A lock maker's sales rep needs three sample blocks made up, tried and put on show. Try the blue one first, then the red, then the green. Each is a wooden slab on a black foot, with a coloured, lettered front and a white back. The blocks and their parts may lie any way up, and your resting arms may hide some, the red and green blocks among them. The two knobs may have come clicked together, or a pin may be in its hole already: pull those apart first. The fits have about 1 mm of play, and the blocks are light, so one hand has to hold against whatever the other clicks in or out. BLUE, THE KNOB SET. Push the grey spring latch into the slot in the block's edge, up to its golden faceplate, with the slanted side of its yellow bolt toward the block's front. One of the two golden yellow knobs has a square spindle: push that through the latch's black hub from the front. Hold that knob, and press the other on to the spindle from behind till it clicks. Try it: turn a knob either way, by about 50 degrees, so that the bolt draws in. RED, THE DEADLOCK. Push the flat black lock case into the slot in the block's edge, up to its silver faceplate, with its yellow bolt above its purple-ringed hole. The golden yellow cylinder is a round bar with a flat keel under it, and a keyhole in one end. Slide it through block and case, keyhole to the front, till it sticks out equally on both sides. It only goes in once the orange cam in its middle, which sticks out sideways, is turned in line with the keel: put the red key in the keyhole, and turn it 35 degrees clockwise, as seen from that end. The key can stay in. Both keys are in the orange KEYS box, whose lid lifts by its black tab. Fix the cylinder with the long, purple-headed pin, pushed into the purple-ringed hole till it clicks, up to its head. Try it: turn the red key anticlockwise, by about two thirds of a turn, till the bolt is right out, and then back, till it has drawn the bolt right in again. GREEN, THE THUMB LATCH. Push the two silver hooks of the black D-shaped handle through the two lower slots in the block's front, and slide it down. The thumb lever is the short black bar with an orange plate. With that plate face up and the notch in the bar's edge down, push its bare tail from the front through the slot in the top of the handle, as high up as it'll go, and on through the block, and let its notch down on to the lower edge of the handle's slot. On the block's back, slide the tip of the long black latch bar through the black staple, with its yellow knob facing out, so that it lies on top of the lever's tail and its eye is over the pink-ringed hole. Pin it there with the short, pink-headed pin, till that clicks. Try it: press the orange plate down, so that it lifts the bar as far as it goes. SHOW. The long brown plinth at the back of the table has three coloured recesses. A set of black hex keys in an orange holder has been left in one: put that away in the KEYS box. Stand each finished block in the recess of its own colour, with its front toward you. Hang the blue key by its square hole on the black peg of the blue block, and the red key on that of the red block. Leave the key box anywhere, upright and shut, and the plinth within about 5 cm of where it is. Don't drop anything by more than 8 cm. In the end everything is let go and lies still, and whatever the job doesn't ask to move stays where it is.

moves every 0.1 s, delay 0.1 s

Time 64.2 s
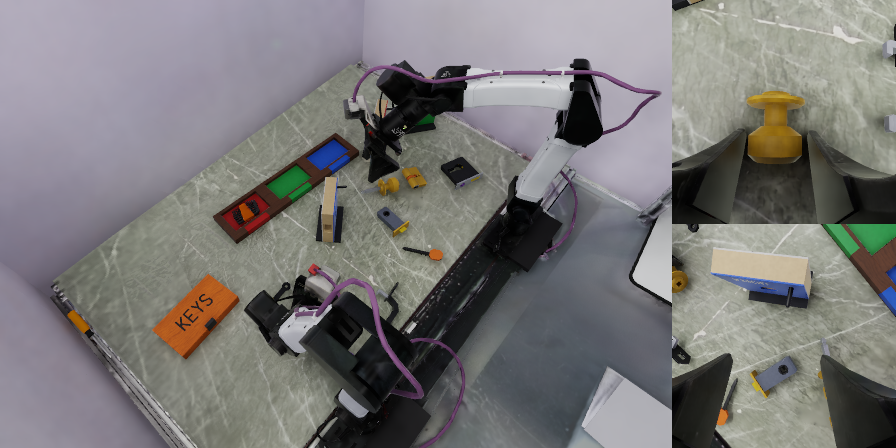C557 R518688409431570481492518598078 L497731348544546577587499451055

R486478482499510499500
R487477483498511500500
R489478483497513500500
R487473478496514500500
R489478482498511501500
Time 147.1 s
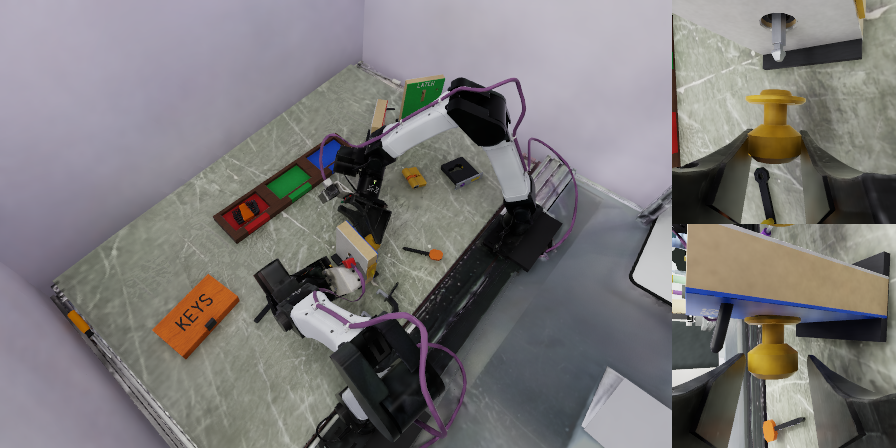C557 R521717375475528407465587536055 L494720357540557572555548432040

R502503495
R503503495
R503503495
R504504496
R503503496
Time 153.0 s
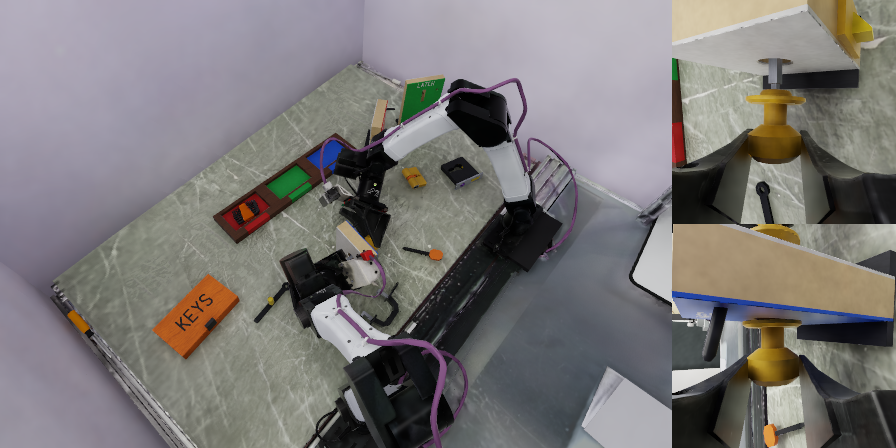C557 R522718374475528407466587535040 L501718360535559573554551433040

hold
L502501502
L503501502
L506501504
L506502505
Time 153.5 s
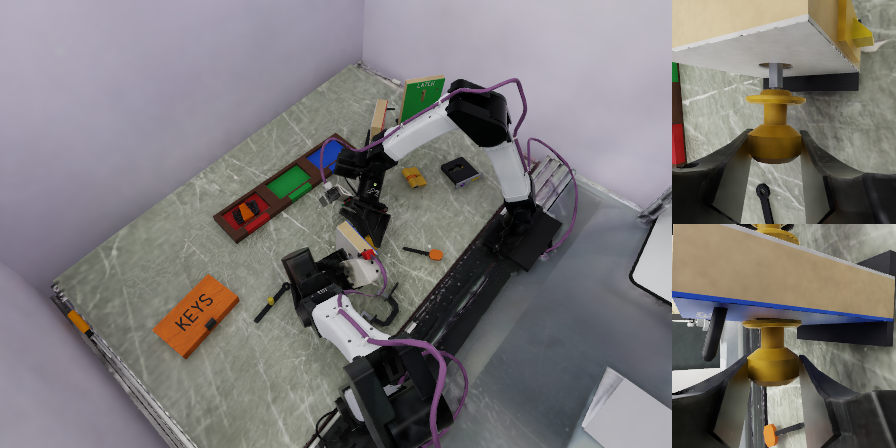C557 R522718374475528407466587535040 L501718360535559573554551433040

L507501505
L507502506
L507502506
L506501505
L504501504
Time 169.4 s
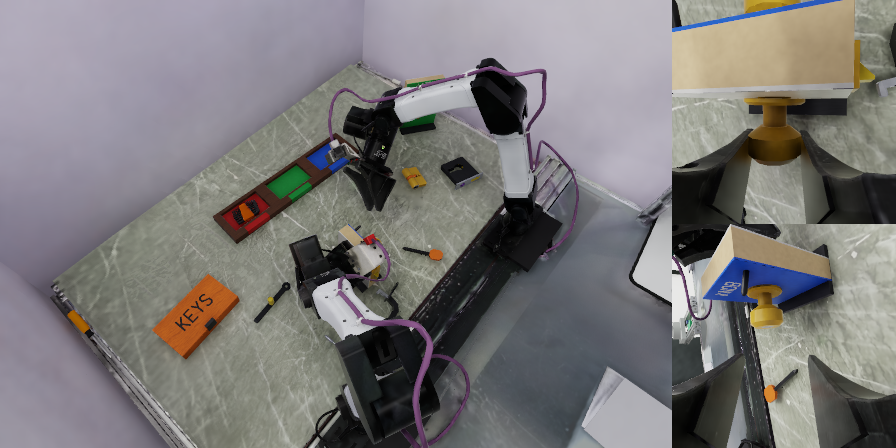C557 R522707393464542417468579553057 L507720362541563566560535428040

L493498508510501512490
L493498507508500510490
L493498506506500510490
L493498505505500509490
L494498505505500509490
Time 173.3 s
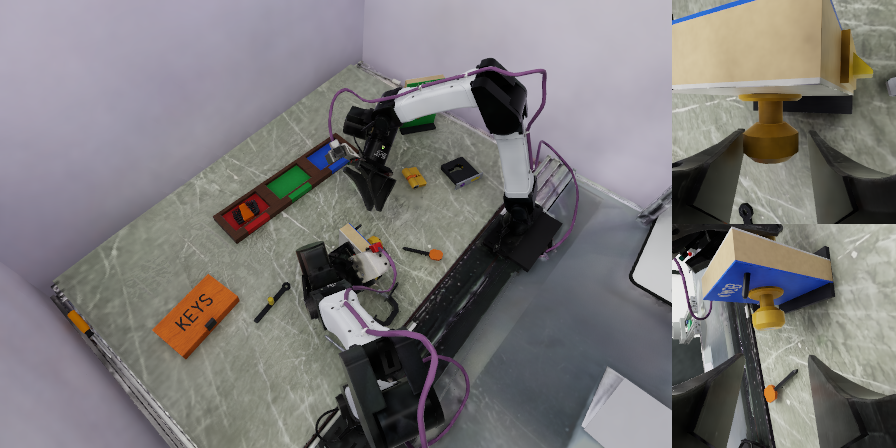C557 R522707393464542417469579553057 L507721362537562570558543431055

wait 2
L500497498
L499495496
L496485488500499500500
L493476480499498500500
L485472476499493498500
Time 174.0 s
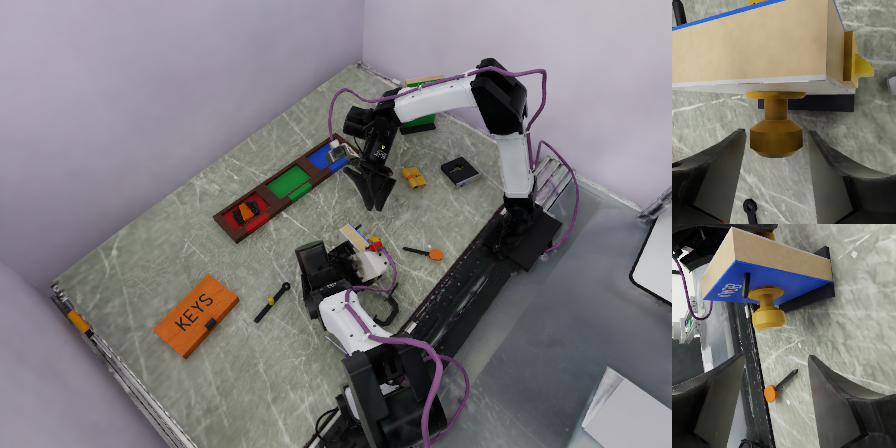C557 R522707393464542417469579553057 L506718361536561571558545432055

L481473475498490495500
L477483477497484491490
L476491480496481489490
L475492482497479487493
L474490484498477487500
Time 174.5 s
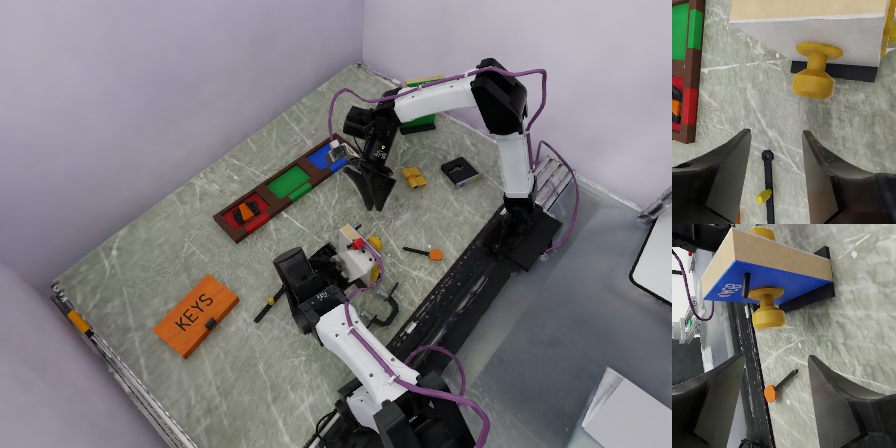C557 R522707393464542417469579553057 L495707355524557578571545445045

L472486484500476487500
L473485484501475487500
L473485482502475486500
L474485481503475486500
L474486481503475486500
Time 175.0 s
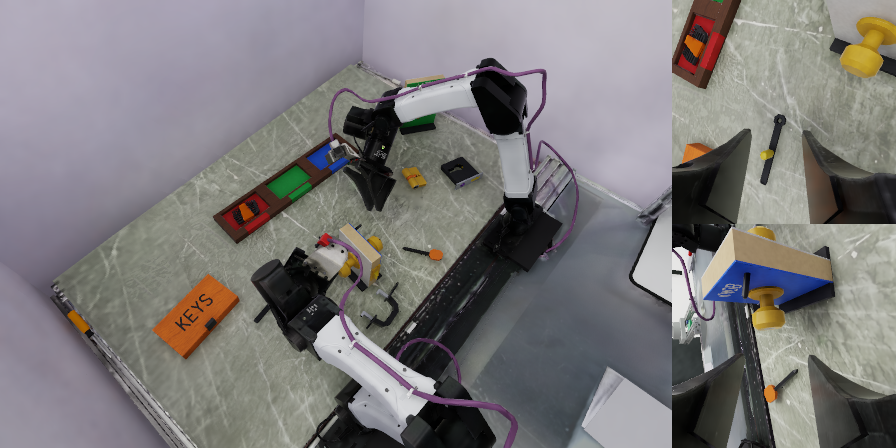C557 R522707393464542417469579553057 L482700349505553585588537472045

L475487481504475486500
L473494483503475487500
L469501485502475487500
L464511489501474489500
L457518492500472491500
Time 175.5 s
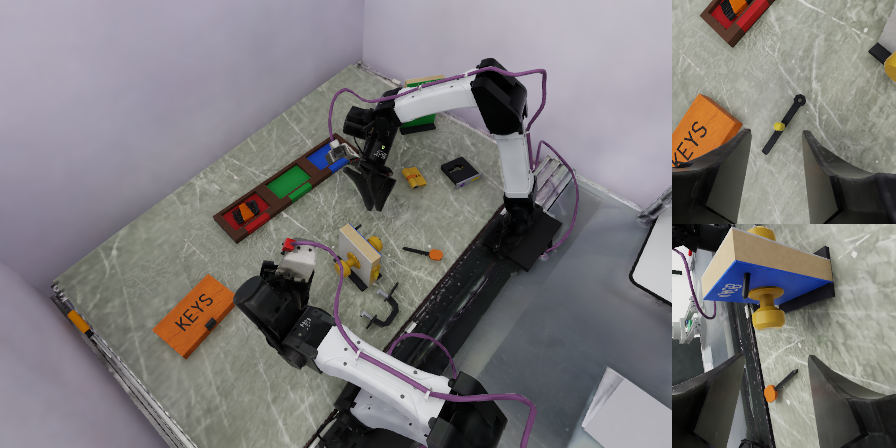C557 R522707393464542417469579553057 L472696342486550586597525501045

L454523491500470492500
L453528488500469492500
L454530484501468493500
L455530483502468493500
L457528481503468495500
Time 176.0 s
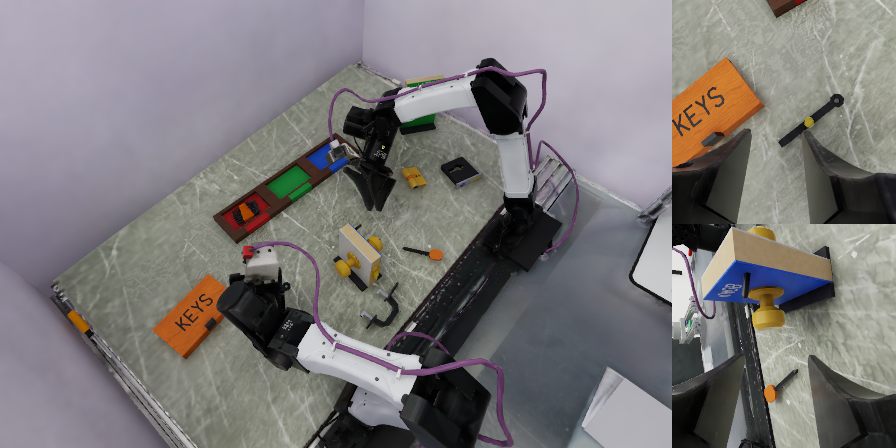C557 R522707393464542417469579553057 L457703340466551579594515531045

L458526480504467495500
L461524479504468496500
L465521479505470497500
L471517481504475498500
L476515481504478499500
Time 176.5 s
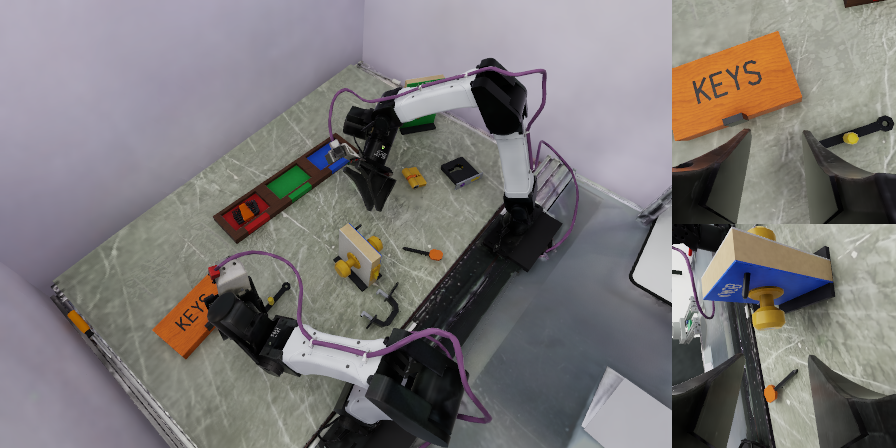C557 R522707393464542417469579553057 L444710334446551567580507559045

L480513483503481499500
L484514484503483499500
L487514485502484499500
L489514486501486499500
L491513487501488499500
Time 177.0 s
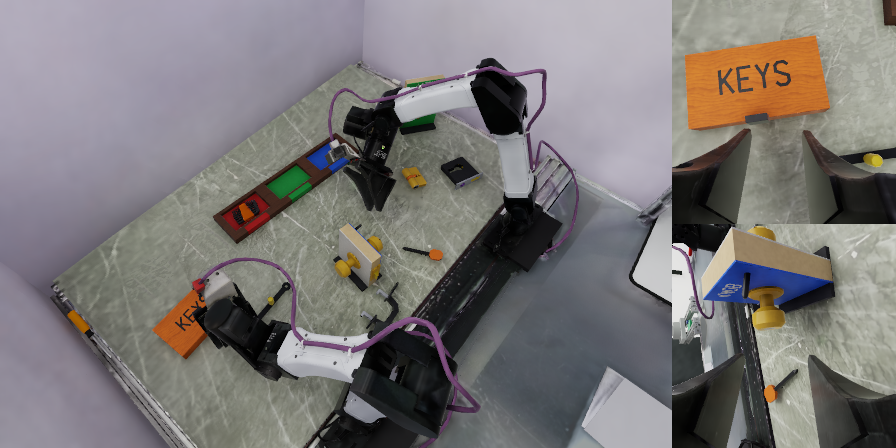C557 R522707393464542417469579553057 L438712331436549560570503572045

L491513487501488499500
L492514486501488499500
L493514486500489499500
L495513487500491499500
L496511489499492499500
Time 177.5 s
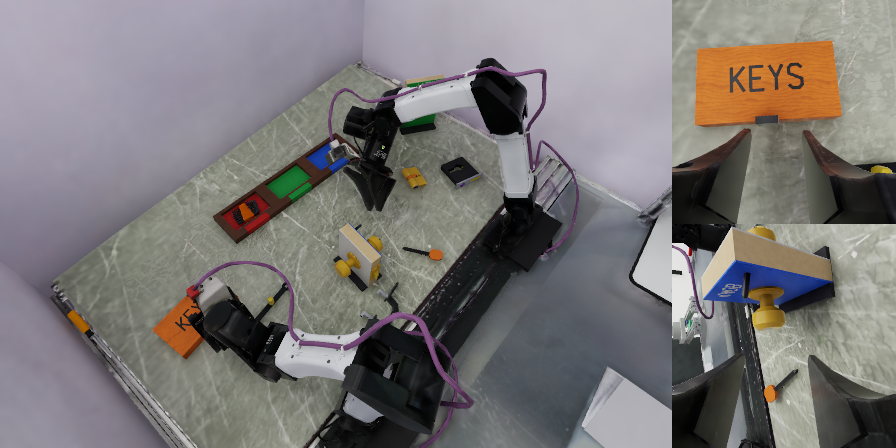C557 R522707393464542417469579553057 L436713329432548556564501577045

L498511490499493499500
L499511491498494499500
L499511491498495499500
L500511491498495499500
L500510493499496499500
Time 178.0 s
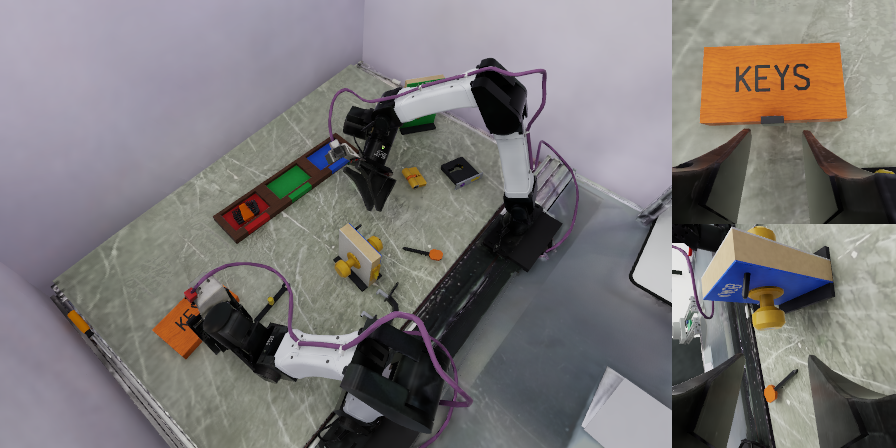C557 R522707393464542416469579553057 L435714328431548554562501579045

L500507495499497499500
L498502497
L498499499
hold
hold
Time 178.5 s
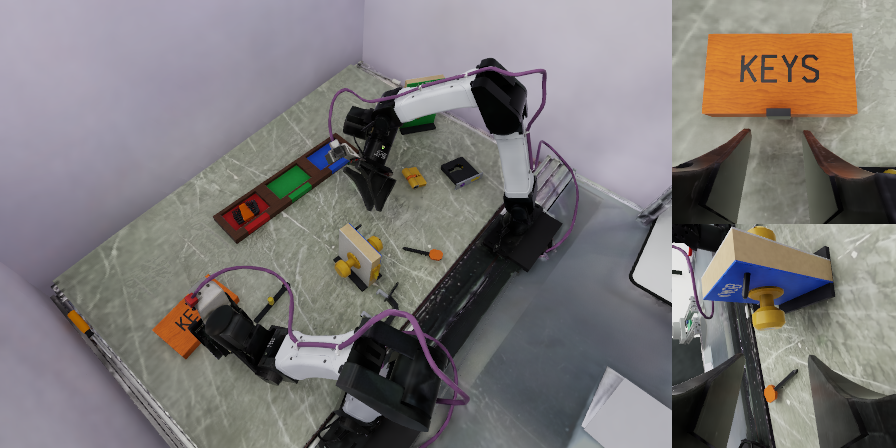C557 R522707393464542416469579553057 L435716326429549551559501581045

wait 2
L499502503500500500494
L498504505500501500494
L495508508500501500495
L492510509
L491508509
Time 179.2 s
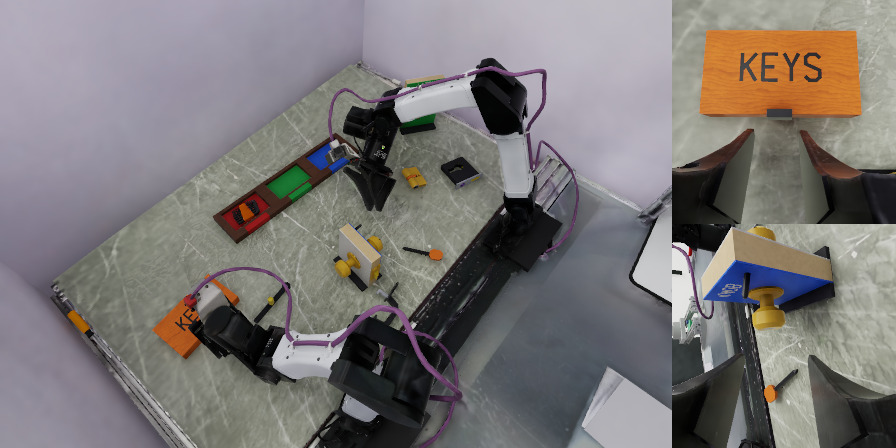C557 R522707393464542416469579553057 L434719326430551550558501581039

L491504510
L491499511502501503500
L490497511502501504500
L491496510502501503500
L491496510501501503500
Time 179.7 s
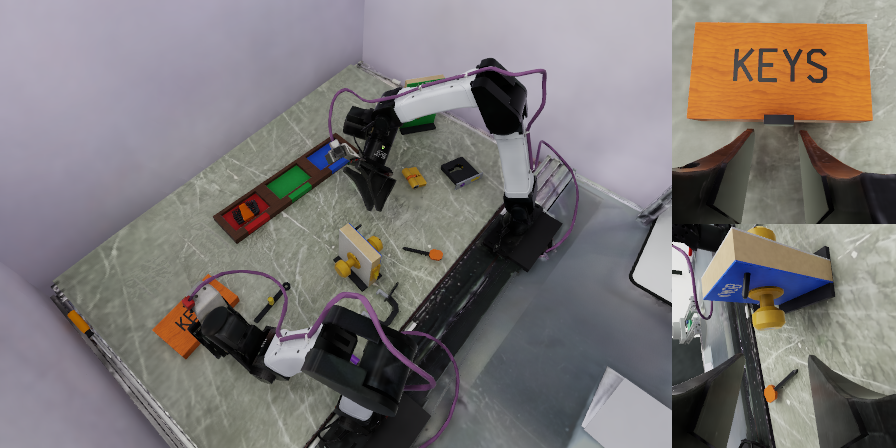C557 R522707393464542416469579553057 L433724328430552550558500581039

L491495510501501503500
L491494510501501503500
L491492509502501504500
L491489509502501504500
L492488509502501504500
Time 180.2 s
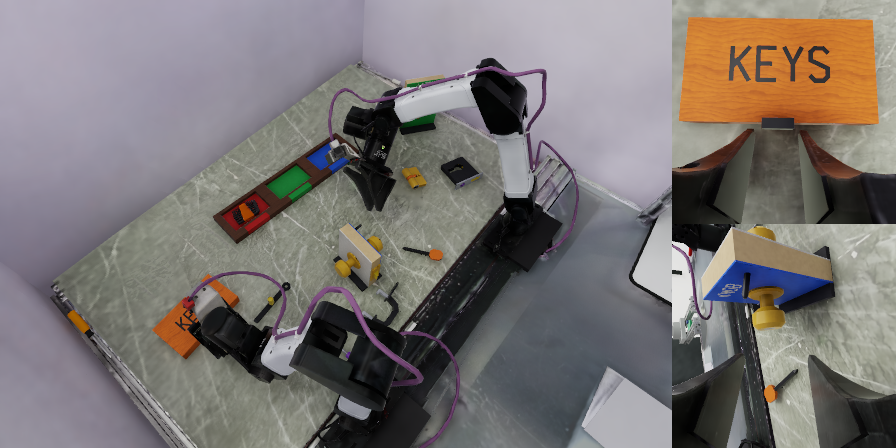C557 R522707393464542416469579553057 L432726328431552550558500581039

L493489508501501503500
L494490508501501503500
L495492507
L498496503
hold
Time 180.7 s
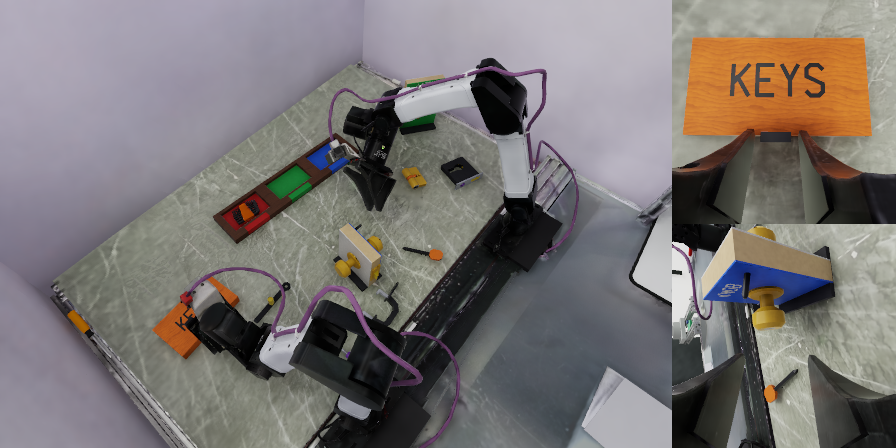C557 R522707393464542416469579553057 L430724330430550551559501581039

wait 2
L499499500500500500495
L500499500500500500495
L500500500500500500495
L501501500500500500495
L501501500500500500495
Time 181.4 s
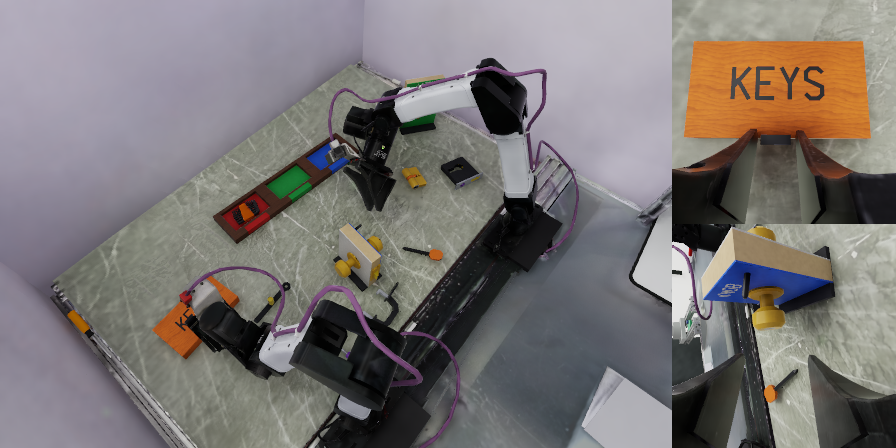C557 R522707393464542416469579553057 L430723331429549551559501581033

L501501500500500500495
L501501500500500500495
L501501500500500500495
L501501500500500500495
L501501500500500500495
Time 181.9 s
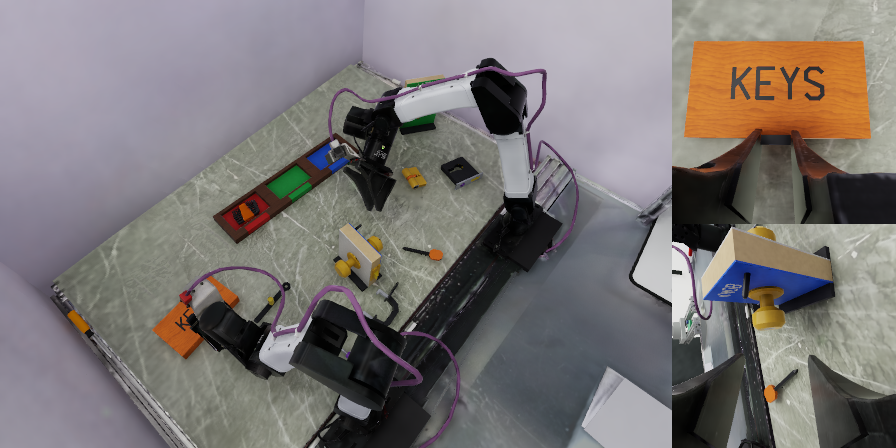C557 R522707393464542416469579553057 L430723331429549551559501581025

L501501499500500500495
L501501499500500500495
L500501499500500500495
L501501499500500500508
hold
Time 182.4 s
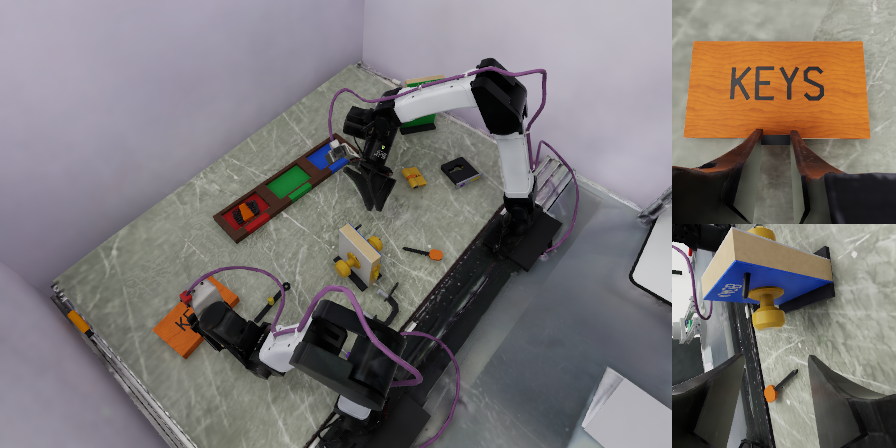C557 R522707393464542416469579553057 L430723331429549551559501581024

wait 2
L500497500499500499500
L499494500498500498500
L496486503496500495500
L494477505495500492500
L490469508493500490500
L488463510493500491500
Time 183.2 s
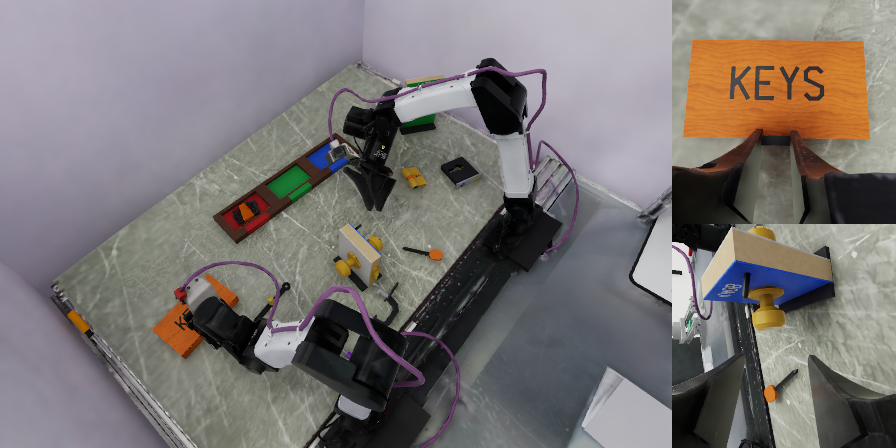C557 R522707393464542416469579553057 L429722331432555549558500581024

L485462512493500491500
L485464513492500491500
L484471513491500489500
L485481513490500487500
L485488512490500486500
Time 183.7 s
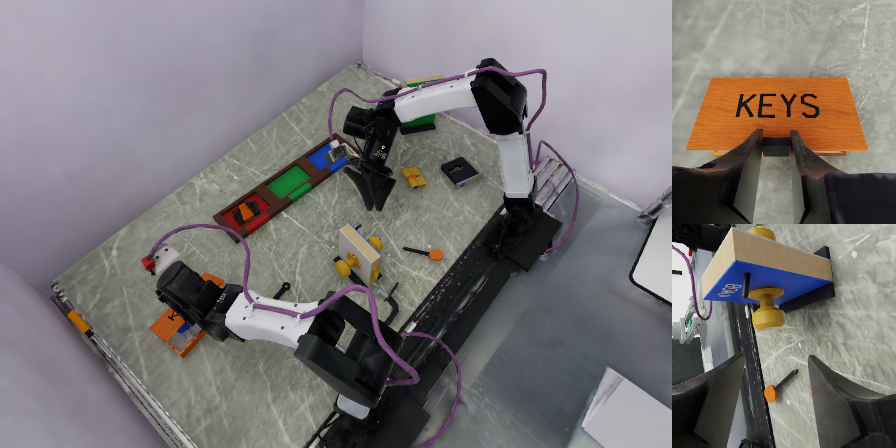C557 R522707393464542416469579553057 L421708337437564545558501581024

L485490513490500486500
L485494514490500486500
L485497514489500486500
L486501513489500486500
L489504510490500486500
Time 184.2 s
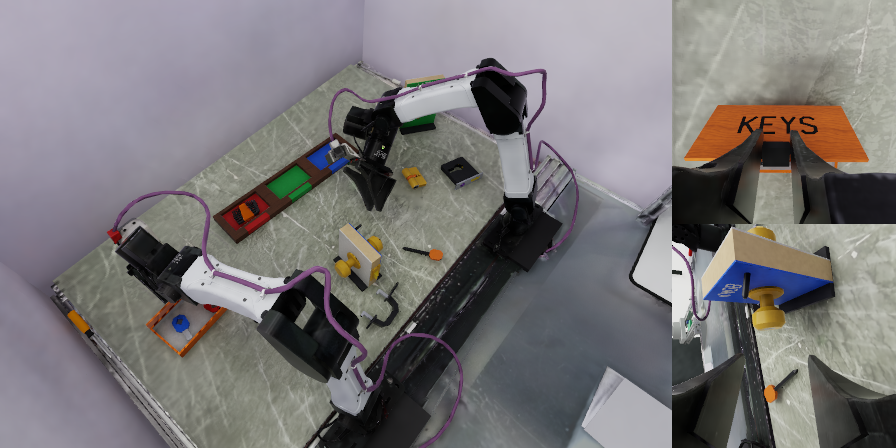C557 R522707393464542416469579553057 L410703345446575539559501581024

L495506506491500488500
L500507503492500489500
L502507501492500490500
L501507501493500491500
L501507501494500491500
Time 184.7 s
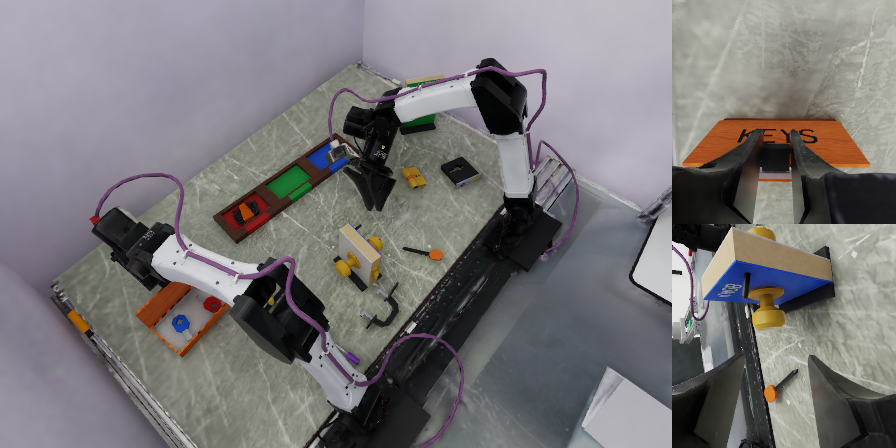C557 R522707393464542416469579553057 L404704349453581534559501581024

L502507500494500492500
L505506499495500493500
L505507499495500493500
L504507499495500493500
L504507499495500493500
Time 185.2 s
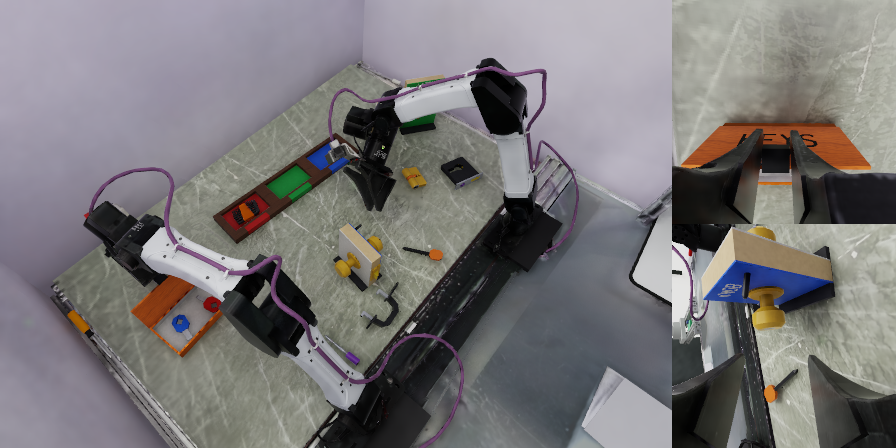C557 R522707393464542416469579553057 L402704351456584532559501581024

L506506498495500494500
L508505496496500495500
L509505495496500495500
L509505495496500495500
L509505495496500495500
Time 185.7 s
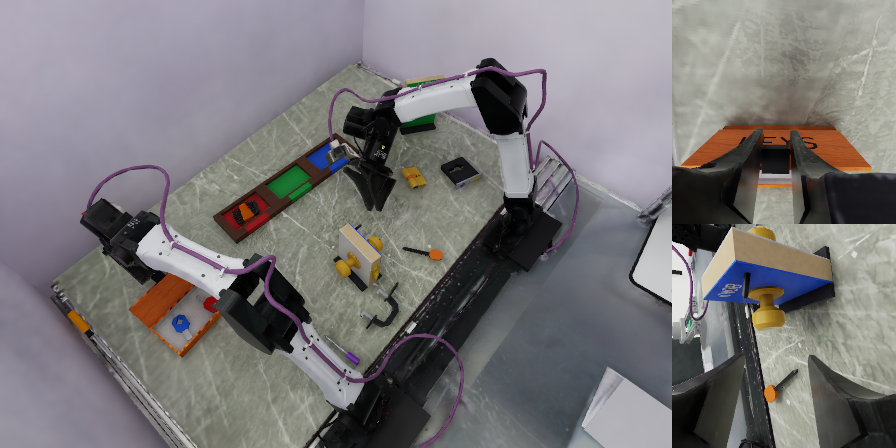C557 R522707393464542416469579553057 L401705352457585531559501581024

L509505495496500495500
L509505495497500496500
L509504495497500496500
L509504496497500496500
L508504496498500496500
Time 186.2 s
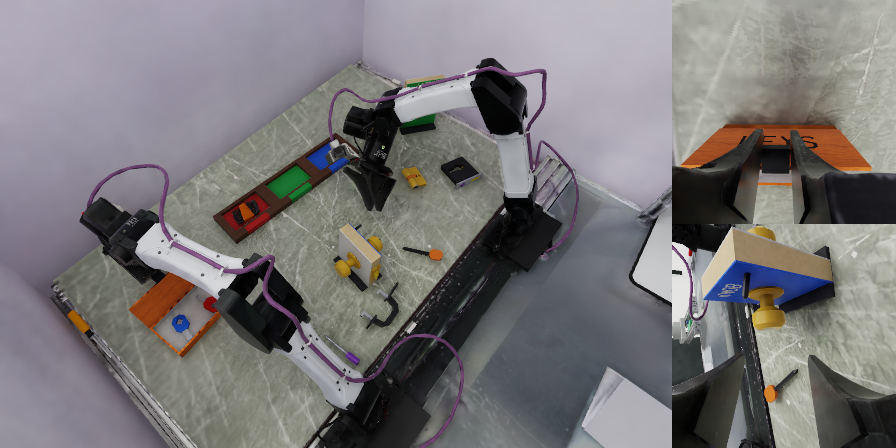C557 R522707393464542416469579553057 L401705352458586529559501581024

L507504497498501497500
L505504498
L504504499
L504504499
L503504499
L503504499
L503503499
L503503499
L503503498
L503503499
L503503499
L503503499
L503503499499500499515
L503503499500500499515
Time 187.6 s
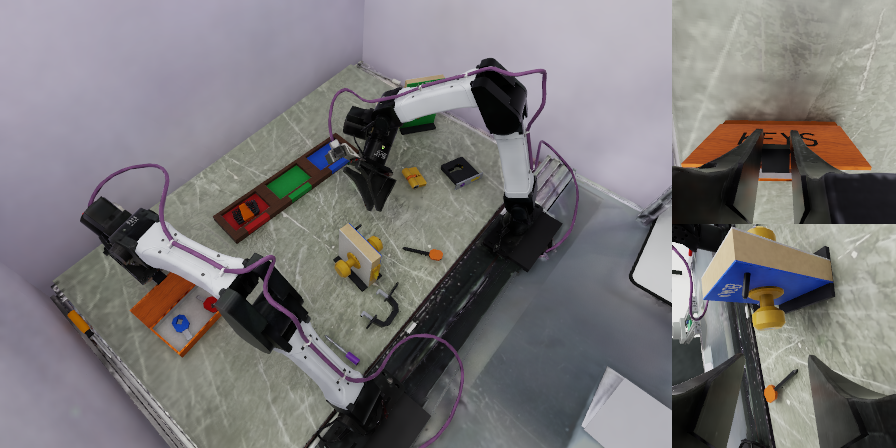C557 R522707393464542416468579553057 L402705351460587528559501581026

L499501501501500501512
L486492506504499506500
L483488508505499508500
L483488508505499508500
L484488508505499508500
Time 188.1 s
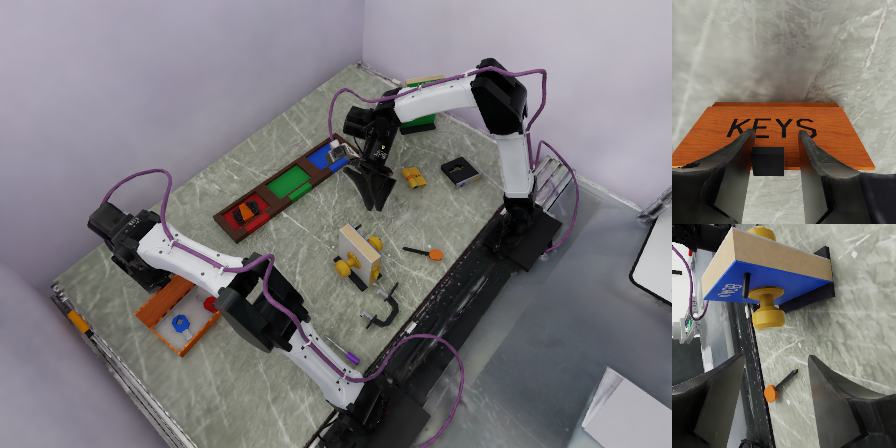C557 R522707393464542416468579553057 L407709349466591524559501581039

L485489507504499507500
L488490505503499505500
L492492503502499504500
L495493502502500502500
L497496501
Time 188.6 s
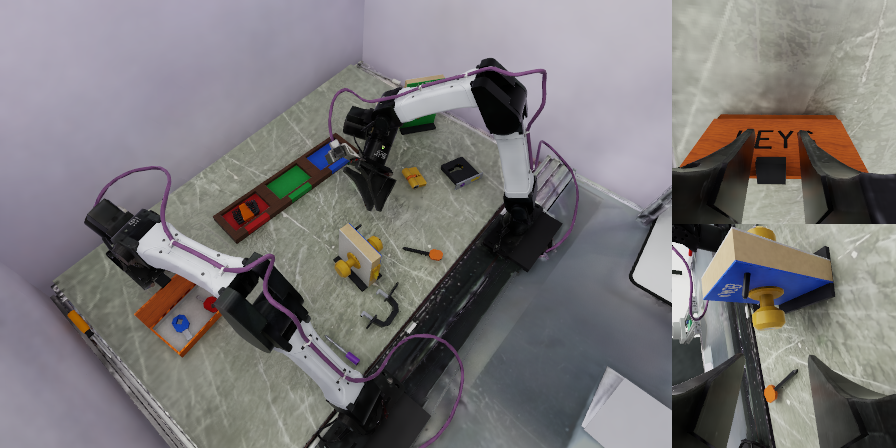C557 R522707393464542416468579553057 L404707351461588527559501581039

L499497499
L501498500
hold
L502501499
L502501499
L502501499
L502501499
L502501499
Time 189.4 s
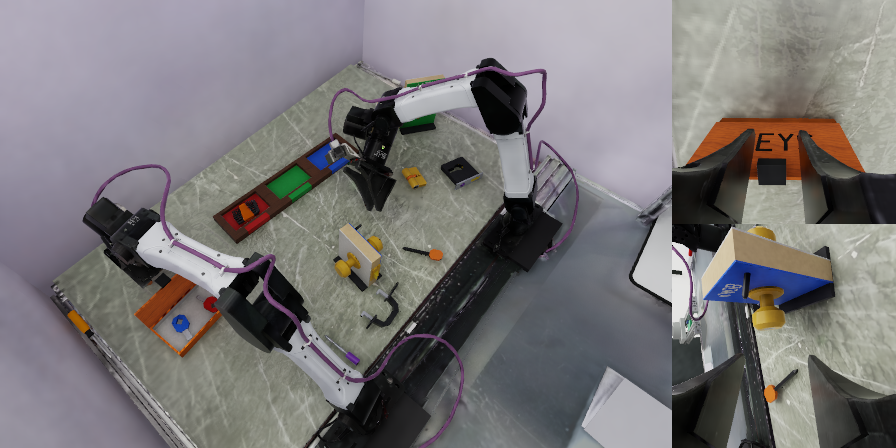C557 R522707393464542416468579553057 L403706351460587528559501581039

L502501499
hold
hold
hold
hold
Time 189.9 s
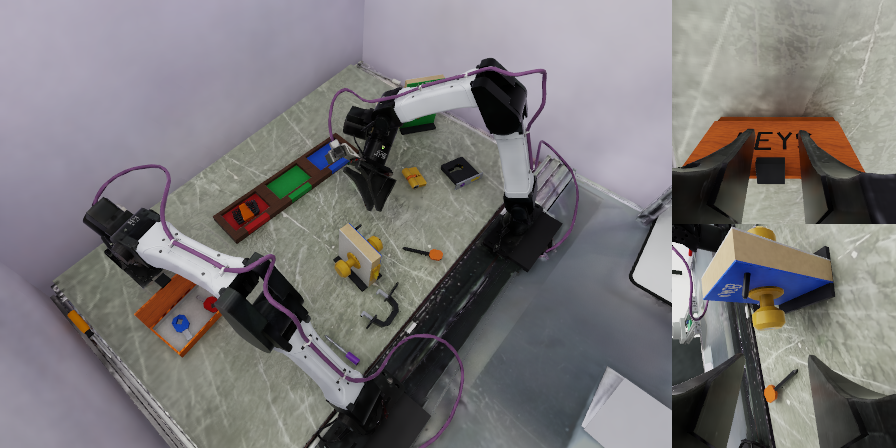C557 R522707393464542416468579553057 L403706351461588528559501581039

hold
L500497499
L501495498
L502482496
L503469495
L506457492500499501500
L510453489
L523472480497499497500
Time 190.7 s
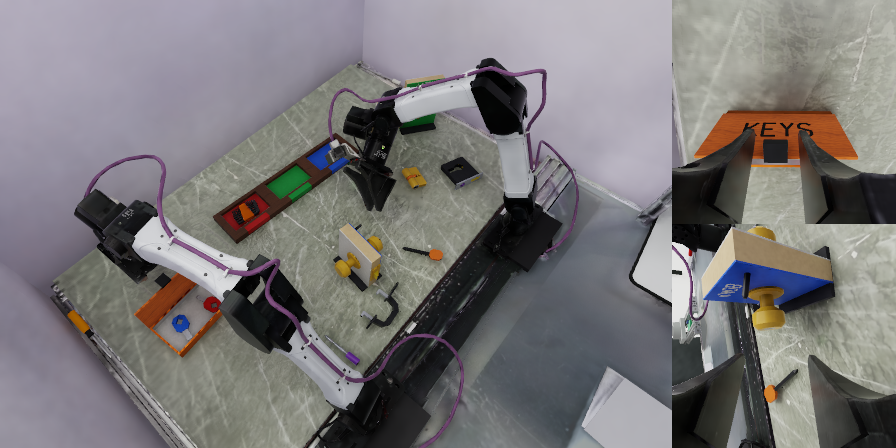C557 R522707393464542416468579553057 L403698350460587528559501581039

L533487473496500495500
L536509471495500494500
L533519473496500496500
L521517483
L507522493500501503500
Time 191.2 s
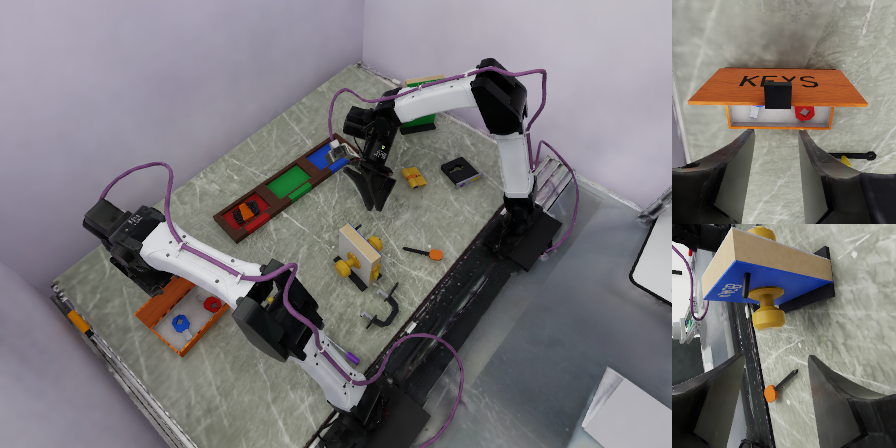C557 R522707393464542416468579553057 L415699341468592523558500581039

L497524500502501505500
L494517502502500506500
L491510505502500506500
L488502510503501506500
L484498513502501506500
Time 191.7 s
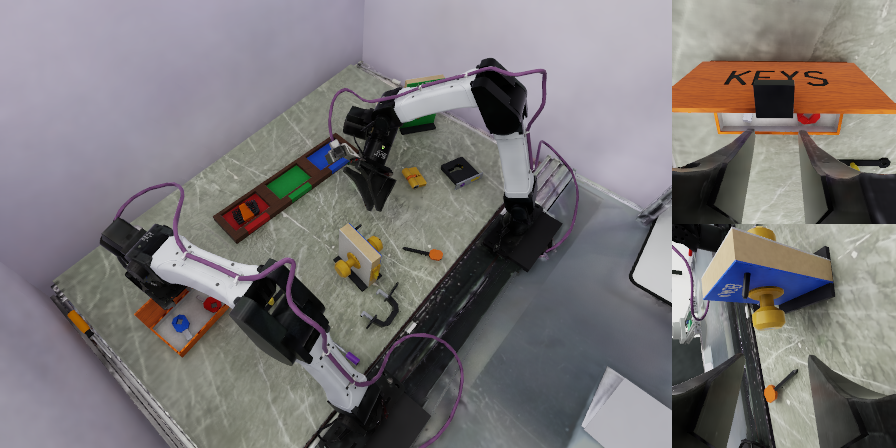C557 R522707393464542416468579553057 L416709340469592522559500581039

L483498514501501504500
L481498515501501503500
L483500513
L490502510
L493502509
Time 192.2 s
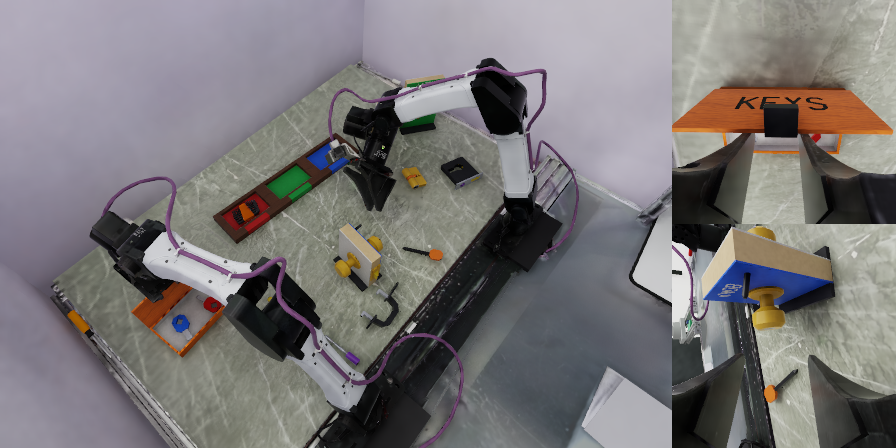C557 R522707393464542416468579553057 L410707344465590525559501581039

L493502509
L493502510
L494502510
L495502509
L496502509
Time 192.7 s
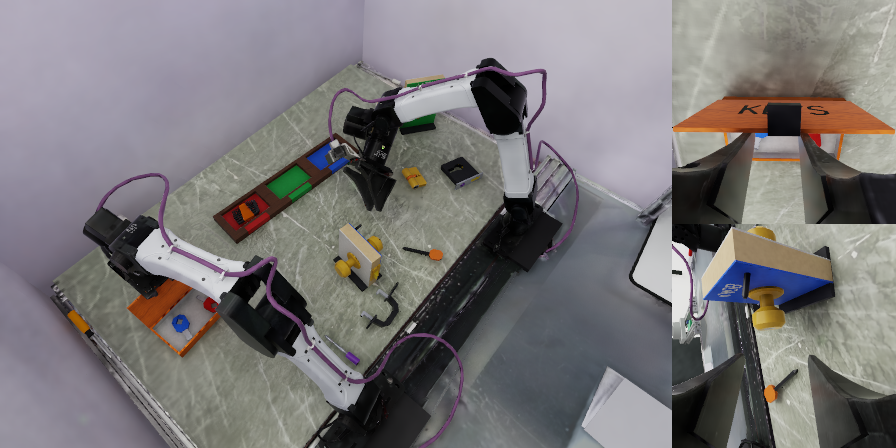C557 R522707393464542416468579553057 L407708345465591524558501581039

L497502508
L499502507
L500502506
L500502506
L500502506
L500502506
L500502506
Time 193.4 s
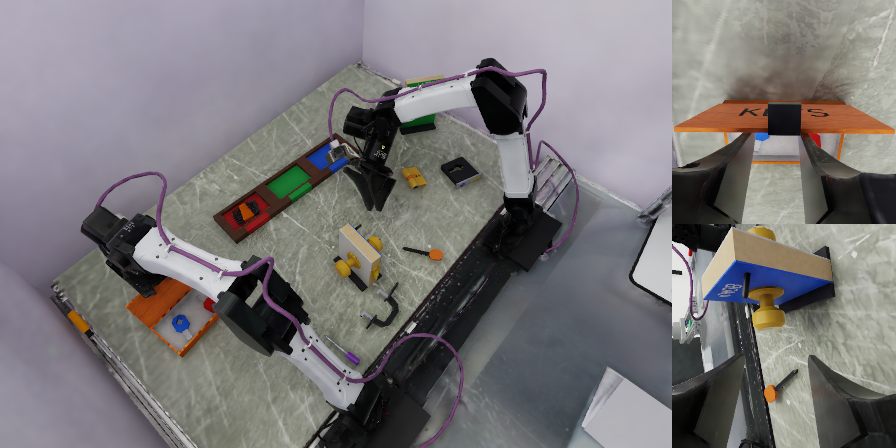C557 R522707393464542416468579553057 L406708346465591524559501581039

L500501504
L499500502
hold
L498499499
L498499499
hold
L501497498
L504494497
L513488502499500501500
L522481506498500502500
